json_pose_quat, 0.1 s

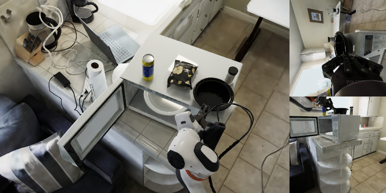R 678 -95 368, 89 -28 -36, -35 9 -93, 3. Camera 79 33 1322, 52 13 -84, 24 -97 0
{"arm": {"position": [0.678, -0.095, 0.368], "rotation": [0.332, -0.494, 0.660, -0.458], "gripper": 0.003}}

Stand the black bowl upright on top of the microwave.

{"arm": {"position": [0.679, -0.098, 0.367], "rotation": [0.330, -0.491, 0.668, -0.451], "gripper": 0.026}}
